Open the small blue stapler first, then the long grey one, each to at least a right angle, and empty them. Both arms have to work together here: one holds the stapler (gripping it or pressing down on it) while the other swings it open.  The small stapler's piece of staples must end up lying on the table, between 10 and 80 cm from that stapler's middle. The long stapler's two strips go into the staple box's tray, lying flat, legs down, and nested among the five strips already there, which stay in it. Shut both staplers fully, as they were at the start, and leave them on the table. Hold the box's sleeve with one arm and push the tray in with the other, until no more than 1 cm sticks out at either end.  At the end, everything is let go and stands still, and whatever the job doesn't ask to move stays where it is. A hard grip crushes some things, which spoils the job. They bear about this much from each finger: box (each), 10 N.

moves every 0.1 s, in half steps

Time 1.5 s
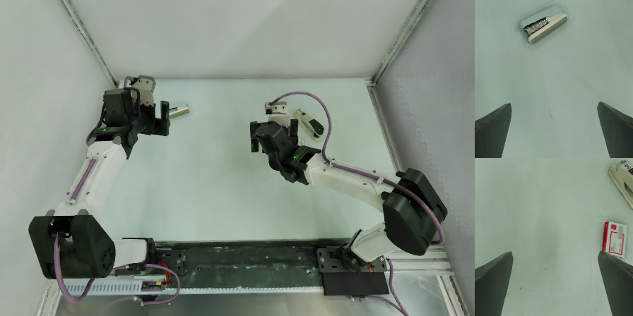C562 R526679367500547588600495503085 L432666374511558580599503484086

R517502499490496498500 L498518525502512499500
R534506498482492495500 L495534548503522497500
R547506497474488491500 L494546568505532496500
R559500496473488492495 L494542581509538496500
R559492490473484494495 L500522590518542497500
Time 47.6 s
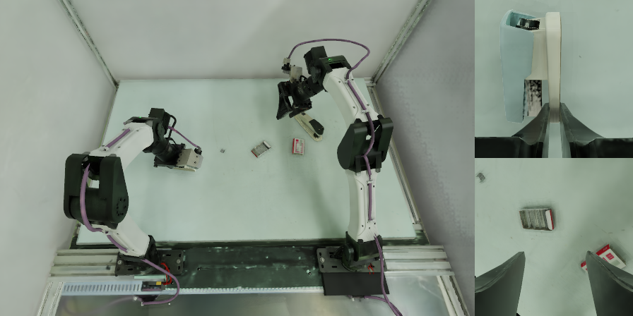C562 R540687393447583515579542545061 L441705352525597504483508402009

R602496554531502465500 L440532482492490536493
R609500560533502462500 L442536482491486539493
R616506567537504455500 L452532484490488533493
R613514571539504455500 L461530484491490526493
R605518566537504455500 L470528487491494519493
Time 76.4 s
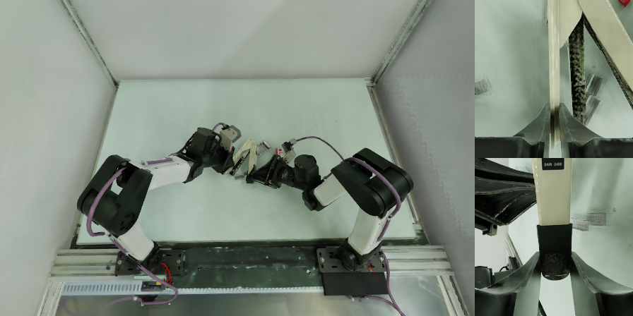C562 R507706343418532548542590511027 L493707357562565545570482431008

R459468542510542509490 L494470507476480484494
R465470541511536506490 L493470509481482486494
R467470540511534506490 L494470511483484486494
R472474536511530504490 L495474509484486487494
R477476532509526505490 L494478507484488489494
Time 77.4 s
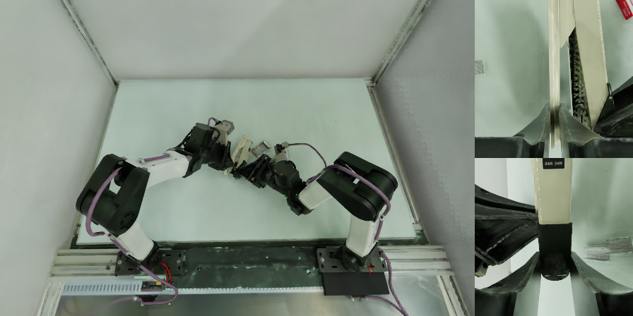C562 R498706348431533564545589502027 L491706356559569543578465448008

R497486519509514505490 L506484499490480491494
R501482517511512504490 L505480502494486492494
R501482517510512502490 L506480504497490493494
R501482517510512502490 L504480505498492494494
R501482517510510502490 L504480505499494494494
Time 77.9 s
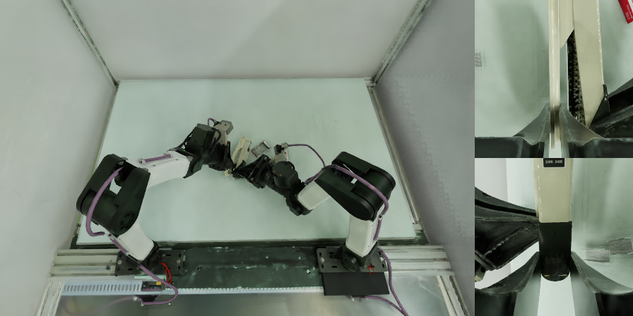C562 R498707348432533566545589501027 L492706356557570543580462454008

R501482517511510504490 L504480505500494496494
R502484514509508505490 L504480505
R501484513508506503490 L504480505
R500484511506504504490 L502482506
R499486507505502502490 L503484503
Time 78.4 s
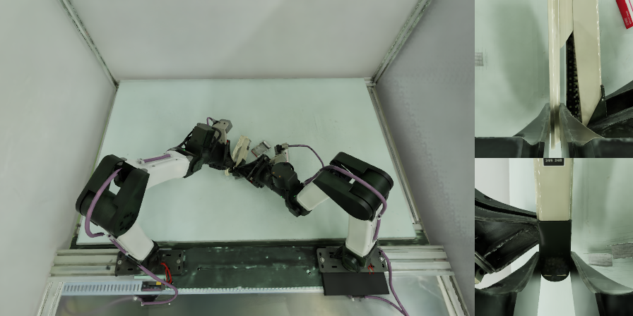C562 R498706349434531568544590503027 L492705357556570544581461457008

R500490504 L503488501
R499494503 L504492498
R501496502 L504496498
L506498498
L506498498
L506498498
L506498498
L504498498
L504498498
L504498498
L504498498
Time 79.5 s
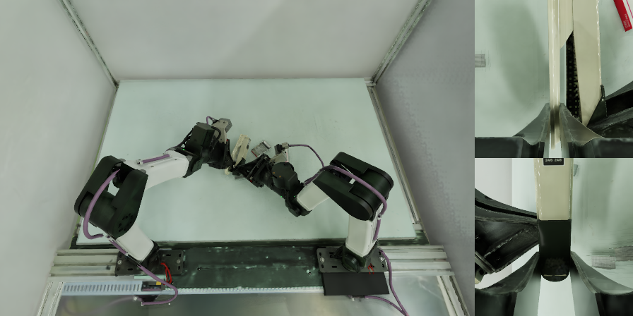C562 R498705349434529569544590504027 L492704357556569545582462457008

L504498498
L504498498
L504500498
L502500499
R500502500 L500500500500500500494
R499502498
R500500500
R500502500500500500536
R500502500500500500536
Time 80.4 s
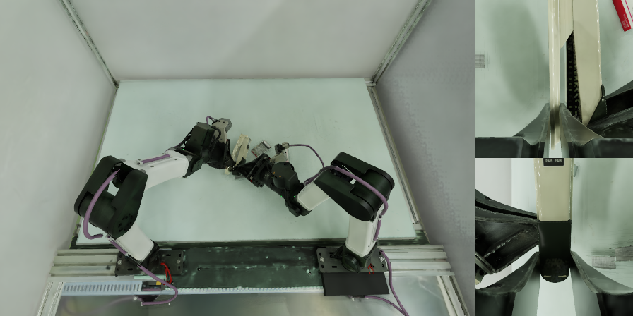C562 R498704350435529570544590503044 L492704356558569544581460456008

R500502500500500500533
R495504489 L491504508502496506494
R493506483498492501500 L484506513503492507494
R493506483498492501500 L484506513503492507494
R493506483498492501500 L484506513503492507494
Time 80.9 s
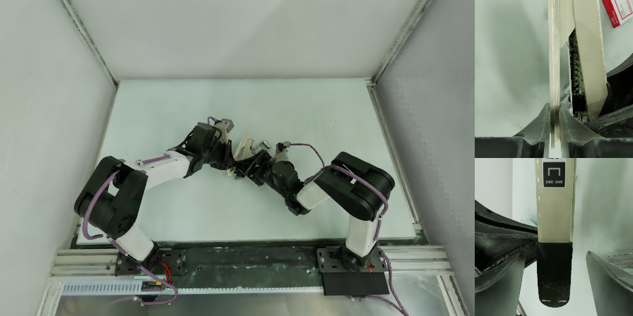C562 R499704351436529571544590503062 L493704355559568543579459455008

R512498502503504501500 L481508517509506505494
R528488520507516501500 L480510519515520504494
R536484539512526502500 L485508515512520503494
R540484552514530503500 L491508510509516500494
R539484555514530503500 L502508504504512498494
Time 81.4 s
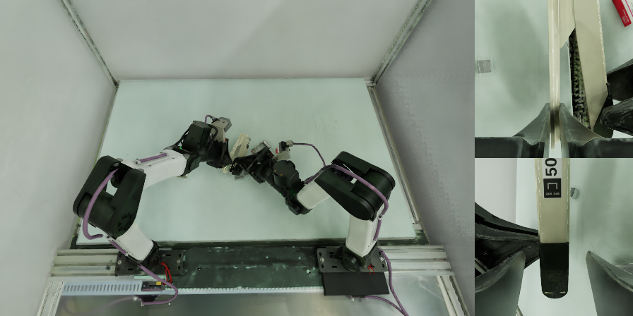C562 R501702355441525577543590504062 L490704358559568544579464450008

R531490546511524500500 L506510499501510497494
R517500540508522499500 L507510501501508497494
R505504537508518499500 L505510502501508497494
R501504537509518500500 L503510503501506497494
R499504533508516499500 L502508504
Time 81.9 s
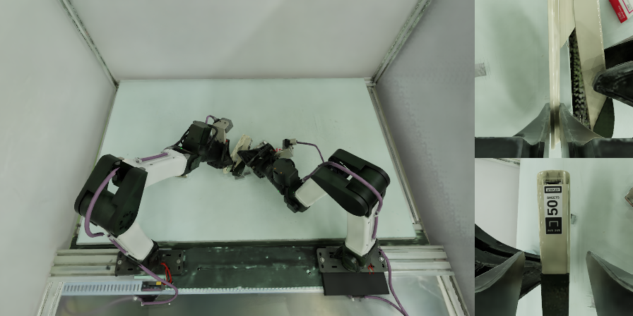C562 R503701361449522583543590503062 L491704357561567542576464446008

R497502529509516500500 L501504502
R497500529509516500500
R495500528509514500500
R495502519506510499500
R497500512506508499500
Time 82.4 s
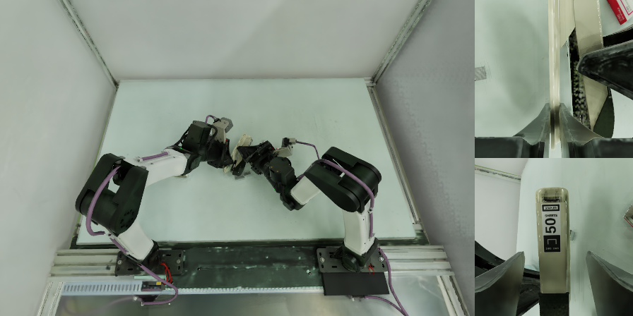C562 R503701366455519587543590503062 L491704358562566542576464446008

R497500508504506498500 L499504498
R498502505 L499504498
R497504503 L499504498
R497506503
R497506503
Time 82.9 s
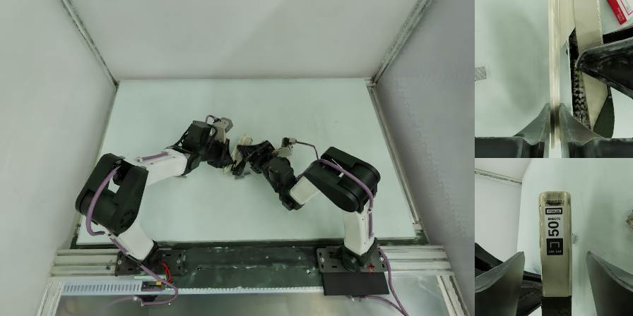C562 R503701366456518588543590503062 L491704358562566542576464446008

R498506501
hold
hold
hold
hold
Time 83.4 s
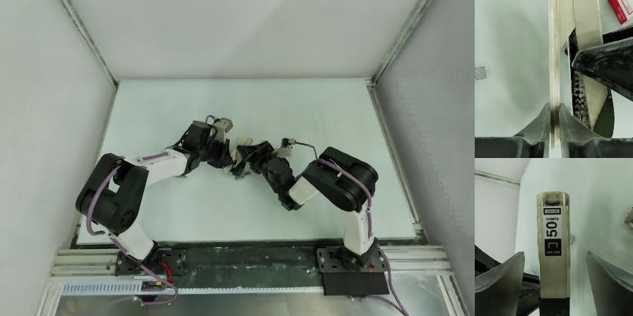C562 R503702366457518588543590503062 L491705358562566542576464446008

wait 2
R491504504
R483506505
R476508510
R474510511501500497500
R486510508
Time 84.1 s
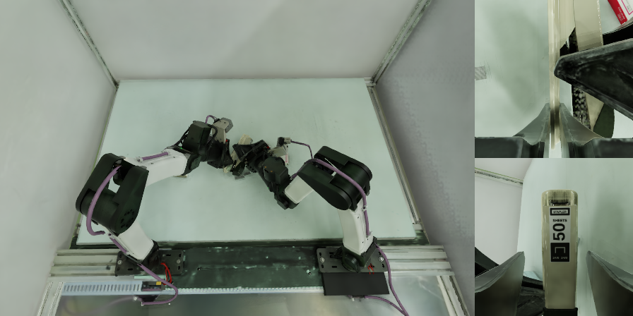C562 R499702368456516588543590504062 L491705358562566542576464446008

R495510504
R503510501
R503508501
R502508499497502497460
R502506499497500499460
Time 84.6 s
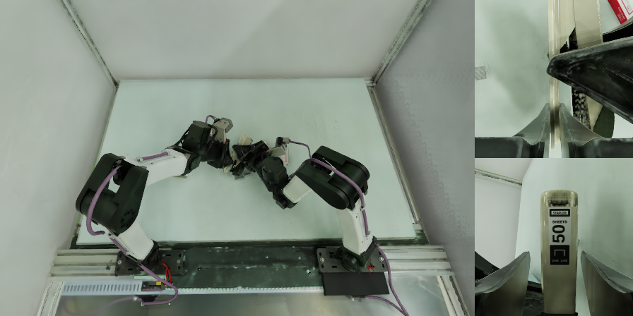C562 R499703368457517589544590504044 L491705358562566542576464446008

R502506499497500499460
R497498499498498501463
R497500499498498501463
R497500499498498501463
L497502499498500501514
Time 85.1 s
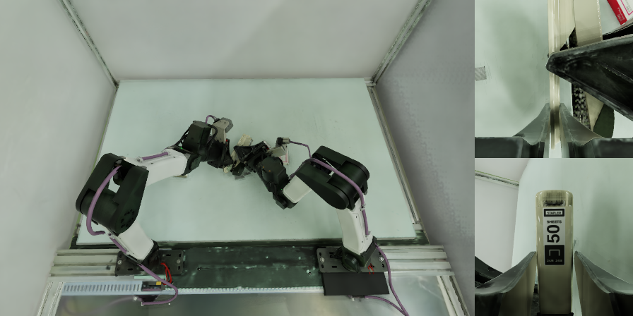C562 R499703368458517589545589504038 L491705358562566542576464446008

L499500498498500501511
L499502498498500501510
R496486500502500506490
R494476502506500508490 L497502497
R495476504508500508490 L497502497
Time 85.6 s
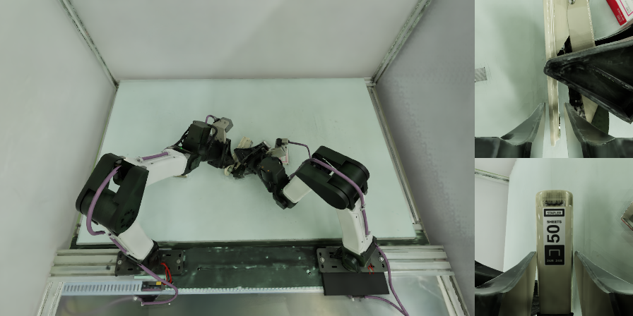C562 R499706368458522588548588501038 L491704358562566542575464445018

R497476503508500508490 L484490489
R497476503508500508490 L472478480
R497480503505500507490 L459466472
R499486503504500505490 L452456464
R504474505500492489490 L461474460503516503500
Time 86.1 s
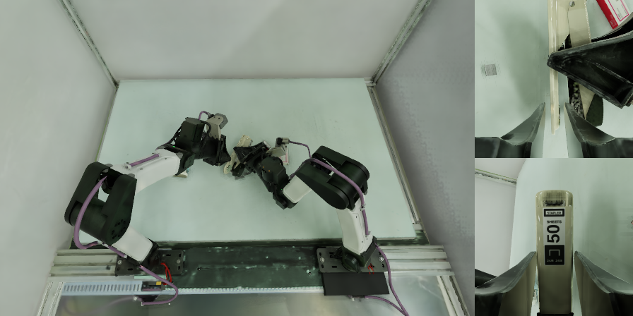C562 R499704368457519588545589503038 L488697358563563545576464445018

R509458507495484474490 L473500457508532508500
R524444516491476460490 L490522456510546509500
R541430528493472453490 L501534456511552510500
R560444537490470448490 L512536458515556509505
R571478533485466441490 L519544459517556508505
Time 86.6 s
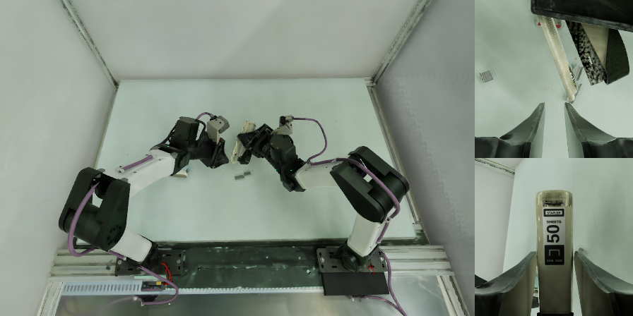C562 R504689374451526583558581510038 L488696355571561536561473426021

R552514510482472449490 L515542465509542507500
R556528504480472450490 L521538467511542506500
R561526504480470450490 L524536470513542505500
R558512508484472457490 L525534472512538503500
R573492523490474461490 L529534472512540503500
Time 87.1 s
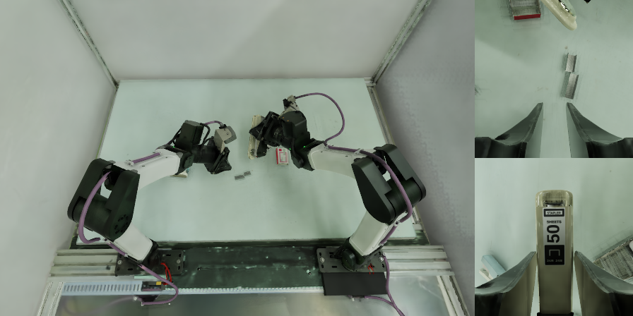C562 R515691380450545574576564512038 L490702352575561525545480413023

R578488523490474461490 L532528478516542502500
R570492516489472464490 L531524482516540502500
R575498518488472462490 L530524485518542501506
R580510518484470459490 L529522485519542498506
R577526512483472460490 L526522484517542499500
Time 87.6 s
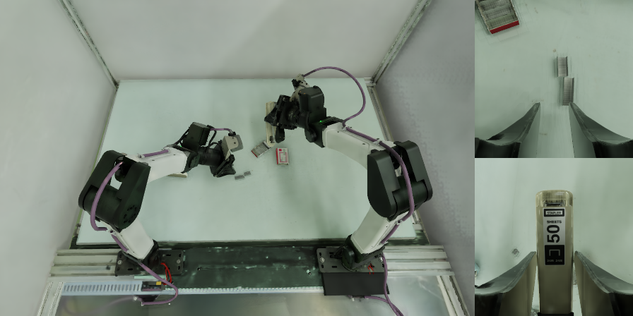C562 R528685390451554569584549522038 L495706351578561515527489404028

R583542514479472457490 L523524482515542500500
R585556509475472456490 L520524481515544500500
R579556505474472459490 L514524477513542501500
R581554506475470458490 L508522473507532501500
R585554505475470458490 L505518472501524502500
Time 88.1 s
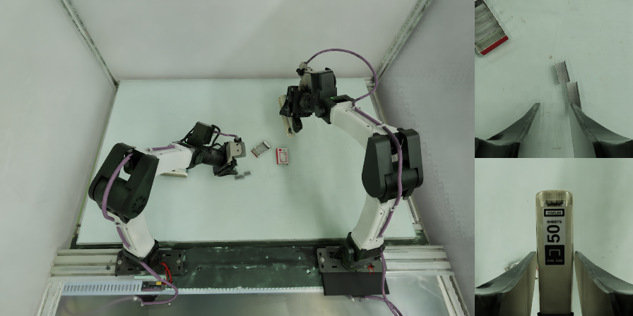C562 R543688399458567561591531530038 L497709351580560507509501400028

R574552501475472463490 L503512472496516502500
R576558500474470461490 L504510474494512501500
R578566494473470457490 L504510474491510500500
R566560487473474464490 L504510474491508500500
R568570486474474459490 L503510477492506501500
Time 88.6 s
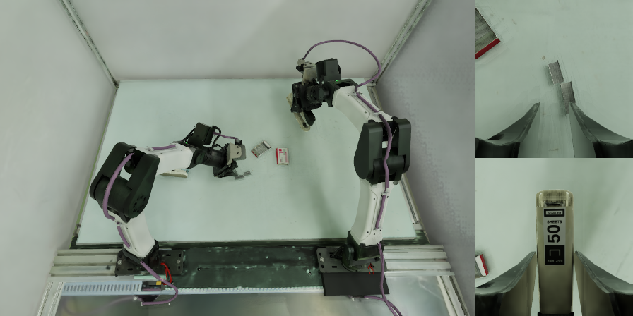C562 R554694407465577553590513541038 L498709350580560504504500400028

R568572481473474457490 L502506484494504501500
R562564482475478463490 L500504491
R553566477477484471490
R547562469478490479490
R539556470480492485490
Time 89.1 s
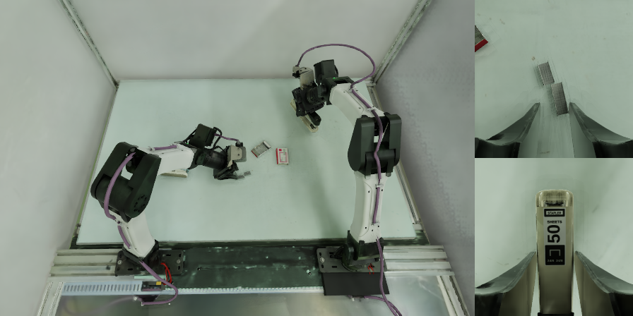C562 R560703410472584546587501550038 L498710348580560500502498400028

R534552472482494488490 L500498504
R530548474483496490490 L500498504
R528544475483498490490 L499498503
R526542475483498492490
R526542475485498491490
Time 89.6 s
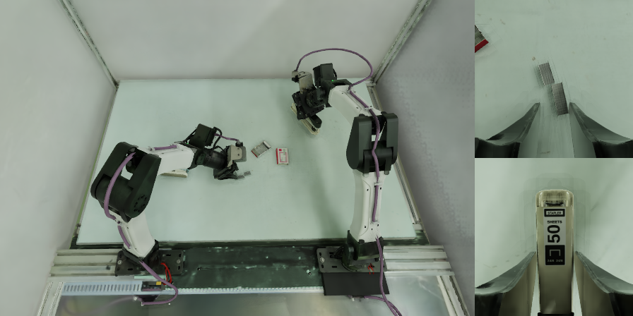C562 R562708410474586544586499551038 L498710348580560501502498400028

R527540477486498493490
R527536477486498493490
R526536474484498494490
R524534470482498495490
R521532469482500495490
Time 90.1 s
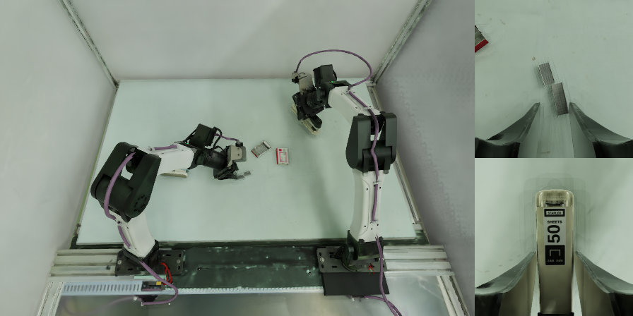C562 R563710411475586545585498552038 L498710348580560501502498400028

R521526467484500494490
R520524470484500494490
R519524468485500496490
R515524469483500496490
R510520472486500497490
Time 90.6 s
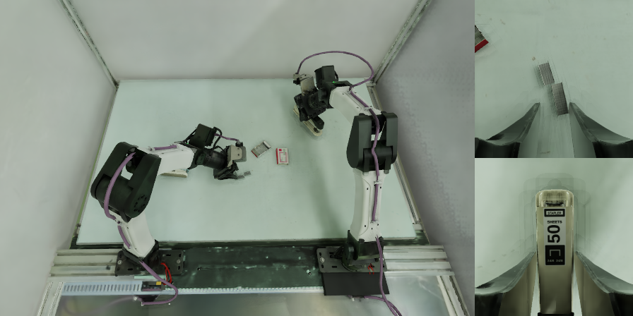C562 R565711409476588542586498552038 L498710348580560501502498400028

R503516477488500498490
R498508486494500501490
R495502493
R495500498
R495498498
R495498498
R497498499
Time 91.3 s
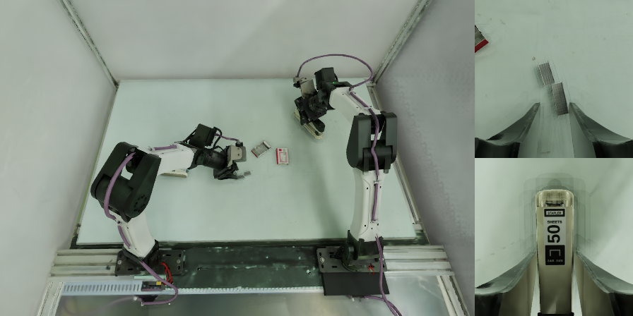C562 R566713407477589538586500552038 L498710348580560501502498400028

R496498500
R496496502
R496496502
R496496502
R496496502
R497494503
R497494503
R498492505
R498502505 L501504497500488500500
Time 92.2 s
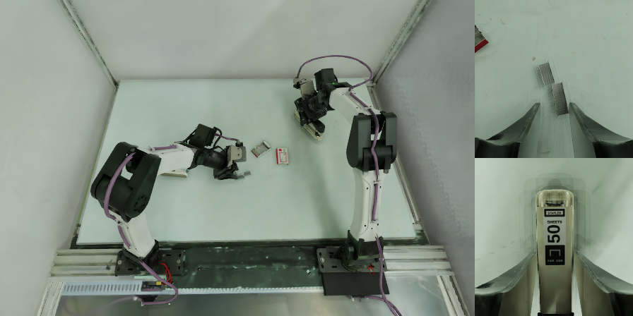C562 R566714406477590538586500552038 L498710348580560501502498400028

R498510505 L501508493500476500500
R498518505 L500516489500466500500
R498524501 L503514492502460499500
R499520503 L505510507506468498500
R497514503 L505508517506476498500
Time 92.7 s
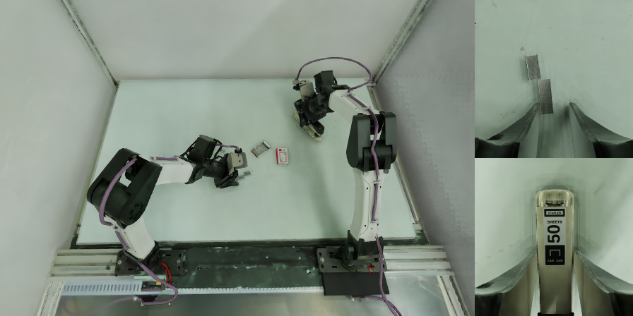C562 R566716406477589539586500552038 L498714344579561511517496402028

R498508505 L503502523506486499500
R497508503 L500504515504490500500
R499510503500500500523 L499508507503494501500
R498510501500500500523 L497508503
R498510501500500500522 L496510500
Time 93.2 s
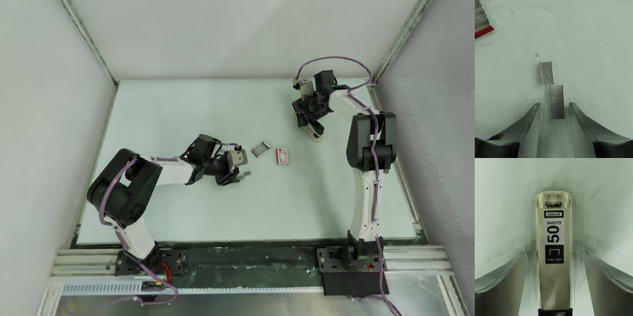C562 R566715408477588540586499552058 L498713346579559516521499402028

R500512496 L495512498
R501512493 L497512497
R502514490494500501500 L497508499
R500512491 L500506500
R500512491 L499506498
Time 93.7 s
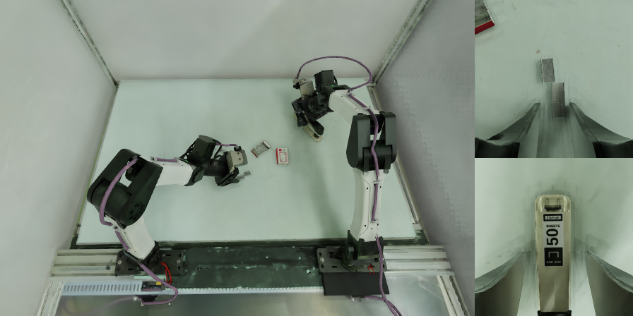C562 R566715408476588541585499552059 L498714346578559518523499403028

R500512491 L501506497
R500490491 L501506497498500501480
R500470491 L501504497498500501480
R500452496 L499502498498500501486
R500448504
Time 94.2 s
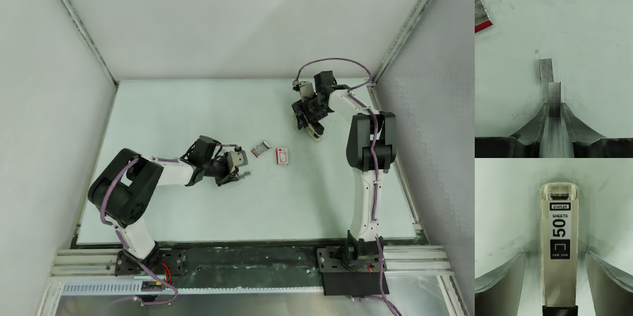C562 R566716405477590536585501552059 L498714346578560518523499403011

R498438512
R499436513508500499500
R499434513509500500500
R500434515509500500500
R500430515511500500500
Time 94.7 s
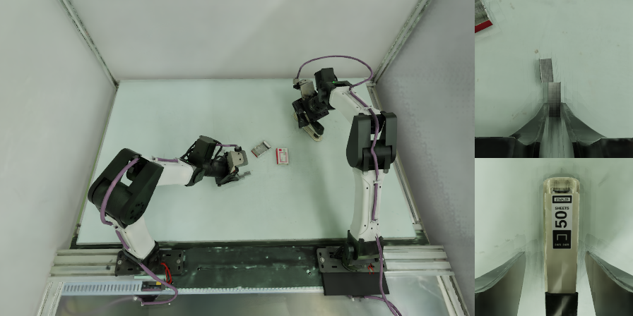C562 R566713404477591534585502552059 L498714346578560518523499403011

R499428518511500500500
R499428518511500500500
R501428517511500500500
R501436517513500499500
R499446513511500500500
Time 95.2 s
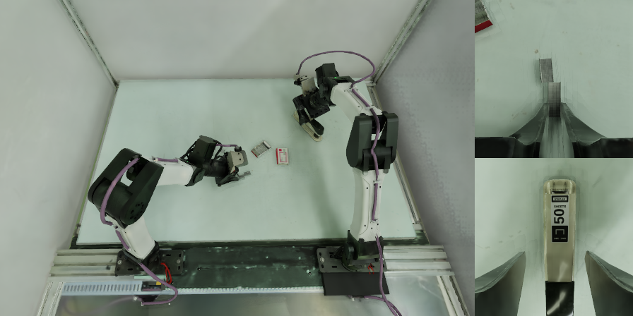C562 R566710405477591534585502552059 L498714346578560518523499403011

R499450513511500500500
R501450513511500500500
R502450514513500499500
R500450515513500501500
R500450515513500501500
R500452515511500500500
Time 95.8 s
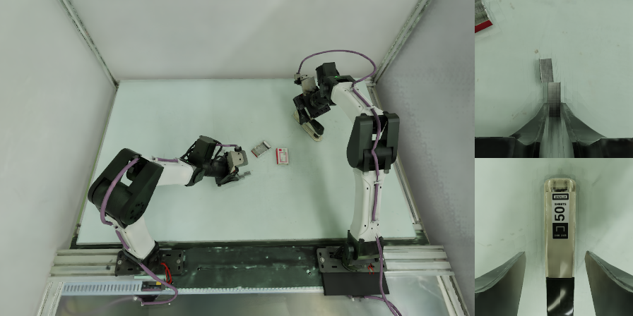C562 R566707405477591535585502552059 L498714346578560518523499403011

R499460513511500500500
R501478508
hold
R503516497
R502522495
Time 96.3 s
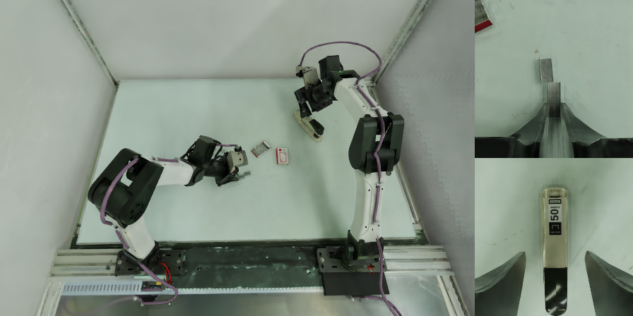C562 R566701408476588540585499552059 L498714346578560517523499403011

R502522495
R503522497
R502520495
R501518497
R501516497
R502512499
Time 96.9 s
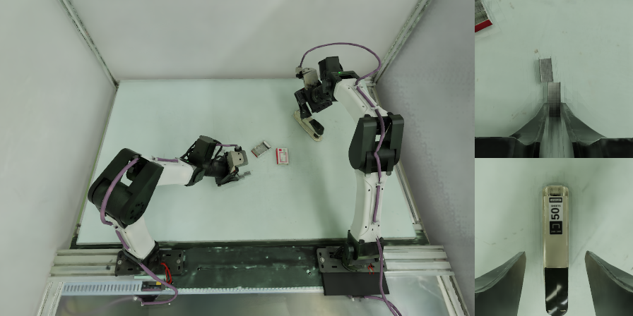C562 R566702407476589540585499552059 L498714346578560517523498403011

R502512499
R502510499
R500510500
R500508500
R500508500
R500508500
R500506500
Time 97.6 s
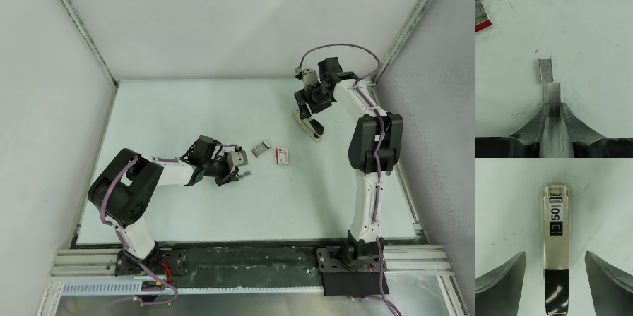C562 R566703407476589539585500552059 L498714346578560517523498403011

hold
hold
hold
R500496500
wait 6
R497480497497508512500 L500488500
R493464494492516527500 L500476500
R483452486489522540500 L501466502491494493500
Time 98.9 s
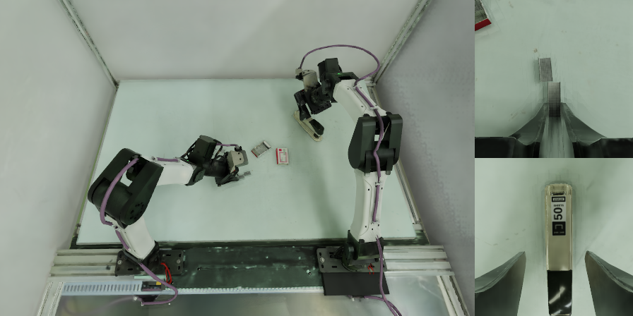C562 R565703406474589538587504550059 L498714346578561516523497403011

R477440482488526549500 L502458506482486484500
R468436472487530551500 L508452514474478476500
R455428463486530554500 L514446522471474469500
R444424450487530556500 L518442531471472463500
R438422448490530557500 L522438536472472460500
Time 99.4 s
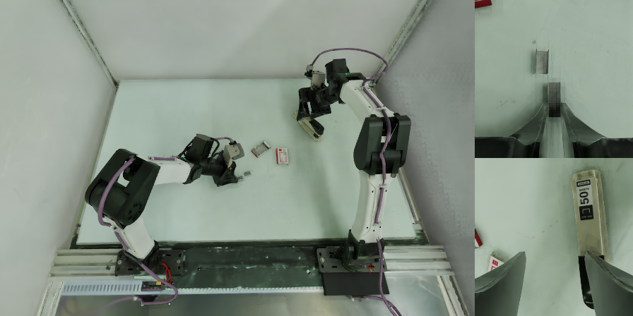C562 R560700399459585534590530532059 L497713344579559515536475410011

R435426450494530557495 L527436543475472458500
R430432454494530557495 L529440546475472458500
R424438456494530557493 L530444548475472458500
R419440459497530558500 L529442553475472456500
R416446456497530558494 L528440555476472456500
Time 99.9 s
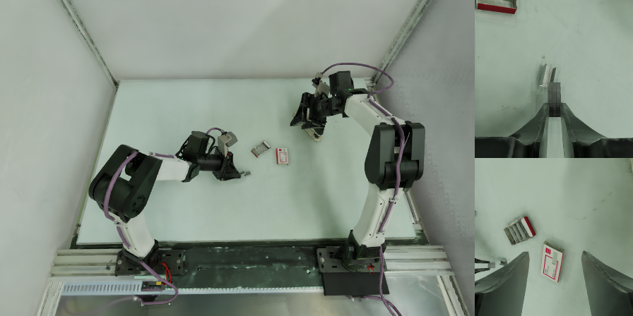C562 R551696387445575537582556510052 L499710348585550518546448428011

R408446455497528558500 L527438558477472458500
R406446460499528559494 L528436560479472457500
R409448465499528559500 L528434560480472459500
R412452468499528559494 L526434561482472458500
R416454473499528559500 L524434561482470458500
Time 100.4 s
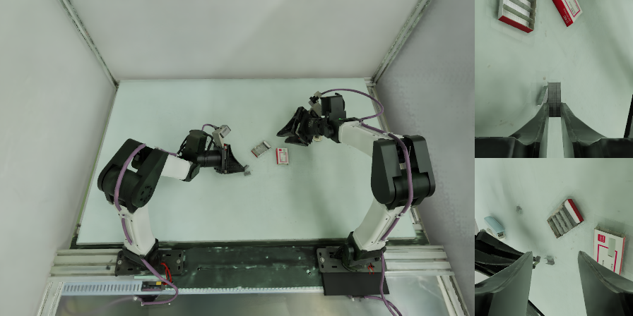C562 R536698376434562543564576490044 L502708353588541524548426453011

R418456477501530558500 L523436562482470458500
R421456480501530558500 L521436563482468458500
R425458489501530558500 L520438566481466460500
R432460499503532558500 L518438566483464460500
R442464512503534558500 L516438567483464461500
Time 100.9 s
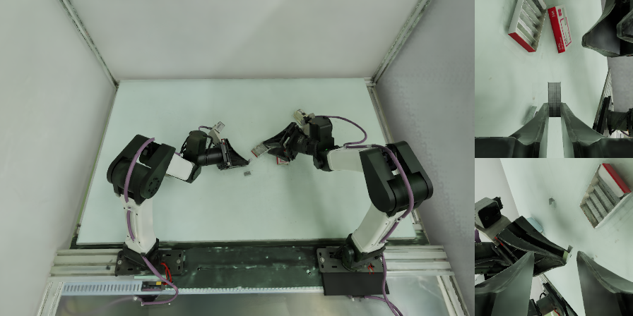C562 R522699367426545551537589475043 L505707358589534532541410482011

R451478517501534554500 L514438562486466462500
R467486519500528541500 L512440554495474467500
R476484521501524539500 L513440549498476470500
R482476525504522535500 L513442545501478473500
R484482522505520533500 L511444541502480475500
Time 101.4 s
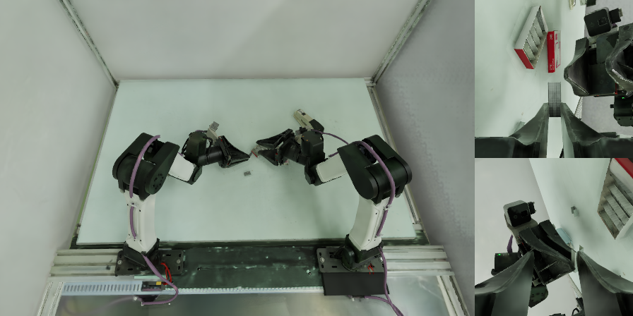C562 R516701369426531560514594468043 L505705363586530541531405503011

R485492515501518528500 L510446539505482476500
R487486510503514523500 L508450534509486481500
R493480509505510515500 L511450535503482477500
R497478508507506510500 L513450536496476471500
R501482506506504508500 L513450536488472466500
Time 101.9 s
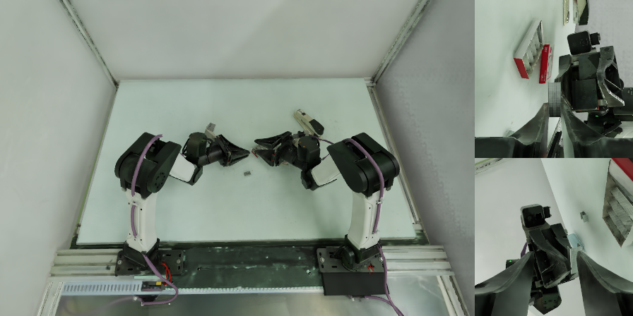C562 R514701370428526564504594467043 L506705366584528547523404517011

R499486503505502507500 L514452533484470463500
R499490503504502505500 L510450528481468462500
R500496500 L507450525481466462500
L502454519492474471500
L500458515501482478500
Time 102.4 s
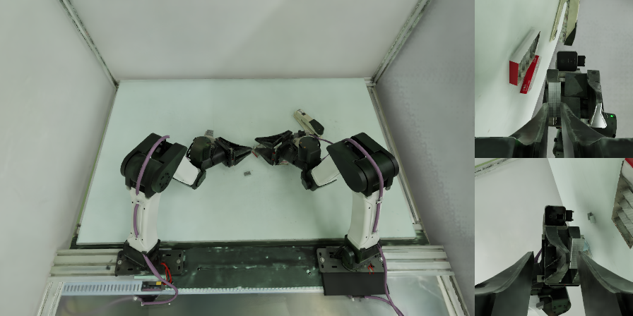C562 R514700371428522566501595469043 L507704368579527555506407537011

L500458515510488483500
L501458513514492487500
L501460508515496489500
L501462508516496491500
L502464506516498491500
